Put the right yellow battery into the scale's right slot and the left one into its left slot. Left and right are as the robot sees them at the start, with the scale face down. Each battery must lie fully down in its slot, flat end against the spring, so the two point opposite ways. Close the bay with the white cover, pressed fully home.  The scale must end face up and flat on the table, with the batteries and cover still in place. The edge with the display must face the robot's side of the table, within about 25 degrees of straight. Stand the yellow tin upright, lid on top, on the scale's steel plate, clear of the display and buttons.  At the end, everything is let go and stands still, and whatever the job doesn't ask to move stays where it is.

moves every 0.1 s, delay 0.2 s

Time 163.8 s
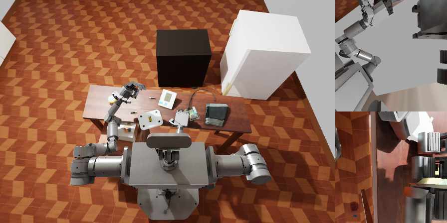C562 R525809393502599514436512424005e567774292 L445742405565471430571491570089e409770326

R500502499499500500506
R500502499499500500505
R500502499500500500506
R500502499500500499507
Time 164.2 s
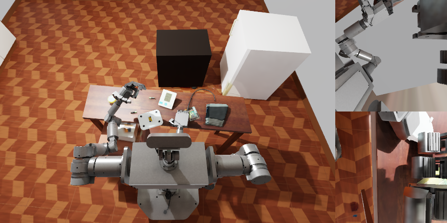C562 R525809393502599514436512424005e567774292 L445742405565471430571491570089e409770326

R501502500499500499506
R500502500499500500505
R500499499500500500505
R500498499500500500506
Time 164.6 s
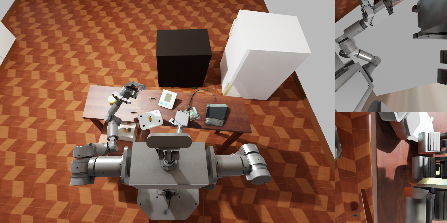C562 R525809393503599514436513424005e566774292 L445742405565471430571491570089e409770326

R500494499500500500507
R500488499500500500507
R497478505500492501506
R494470511500484501505
